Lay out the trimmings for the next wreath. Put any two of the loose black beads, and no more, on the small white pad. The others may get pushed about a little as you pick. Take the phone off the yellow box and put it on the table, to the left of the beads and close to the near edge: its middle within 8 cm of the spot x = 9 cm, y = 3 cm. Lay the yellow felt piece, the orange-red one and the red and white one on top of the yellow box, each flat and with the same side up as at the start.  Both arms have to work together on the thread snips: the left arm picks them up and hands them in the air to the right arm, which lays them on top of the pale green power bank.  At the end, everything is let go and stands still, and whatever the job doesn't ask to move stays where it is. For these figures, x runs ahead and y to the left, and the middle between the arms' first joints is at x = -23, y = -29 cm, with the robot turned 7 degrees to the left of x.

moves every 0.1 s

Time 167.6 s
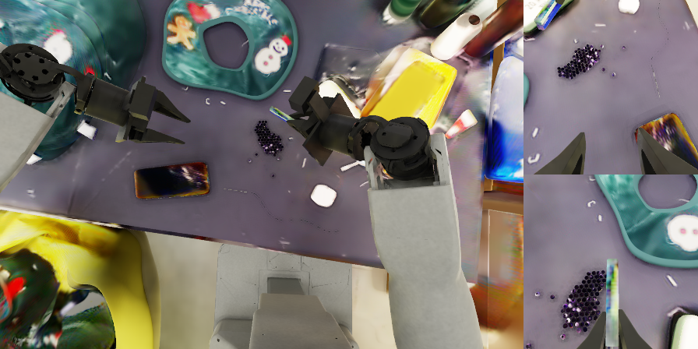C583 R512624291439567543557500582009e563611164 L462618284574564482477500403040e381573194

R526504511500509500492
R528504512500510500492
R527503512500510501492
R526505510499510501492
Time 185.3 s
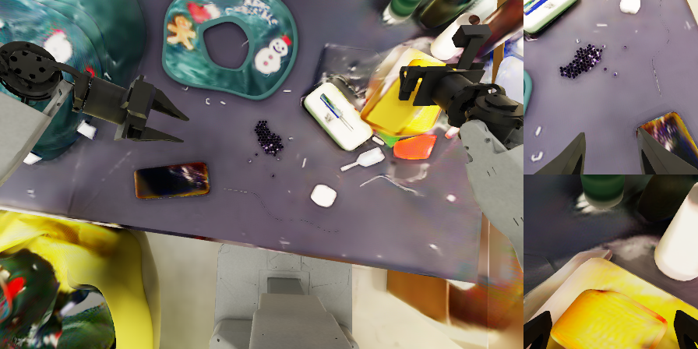C583 R583633322498565576600501502089e620598178 L462617285575564483477500403040e380572195

R500470487
R497473479501500500500
R495489471500501500500e513494480
R496502468e514493478
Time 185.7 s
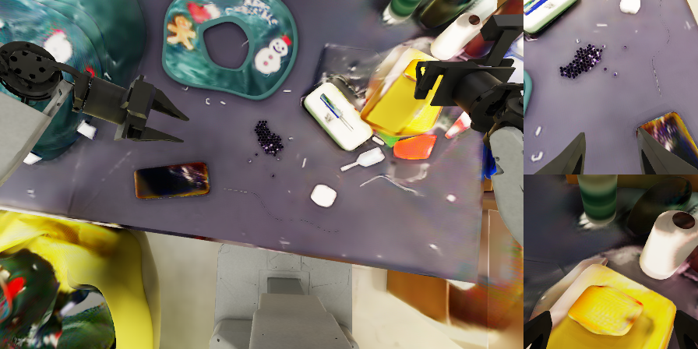C583 R583622316499563578600501500089e622597173 L462617285575564483477500403040e380572195

R495508468498500500500
R497509469499501499500
R496508470500502500500
R495506470e509494477
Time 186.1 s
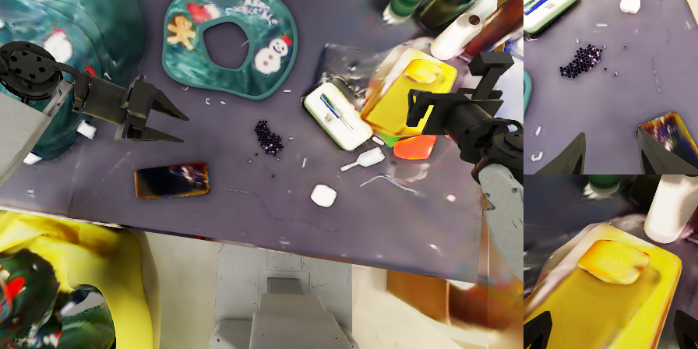C583 R582626304501564577600501498089e625595163 L462617285575564483477500403040e380572195

R497507470500502500500e509493477
R499506471
R497507470
R496508469499501500500
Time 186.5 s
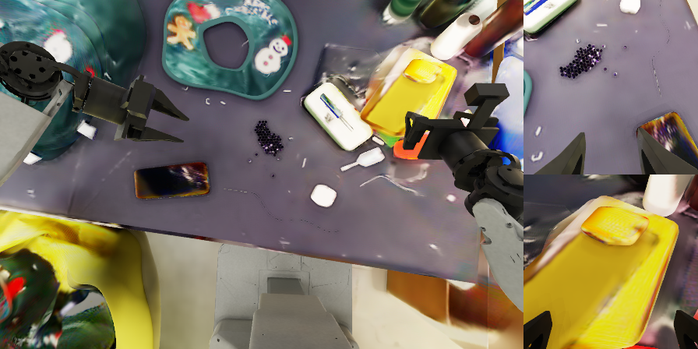C583 R580628293502564577600501496089e627592155 L462617285575564483477500403040e380572195

R497507469
R497506471500502500500
R498504482e492501479
R498504483e491502480
